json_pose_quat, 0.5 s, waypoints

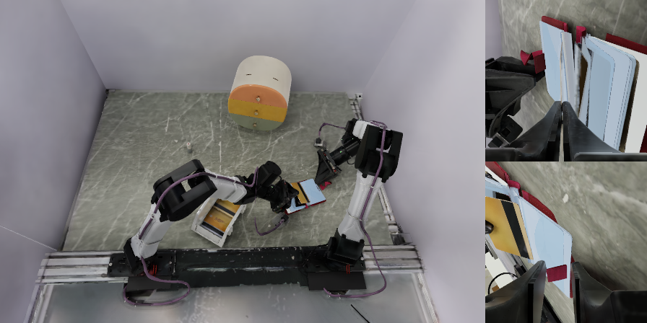R 289 -302 19, -27 74 -61, 20 -58 -79, 23. L 224 -205 41, -11 -87 -48, -17 49 -85, 1. Camera -175 35 938, 51 -5 -86, -3 -100 4
{"right": {"position": [0.289, -0.302, 0.019], "rotation": [0.434, -0.885, -0.150, 0.078], "gripper": 0.023}, "left": {"position": [0.224, -0.205, 0.041], "rotation": [0.092, 0.047, -0.859, 0.501], "gripper": 0.001}}

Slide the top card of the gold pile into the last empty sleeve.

{"right": {"gripper": 0.024}, "left": {"position": [0.222, -0.203, 0.030], "rotation": [0.094, 0.042, -0.855, 0.508], "gripper": 0.000}}
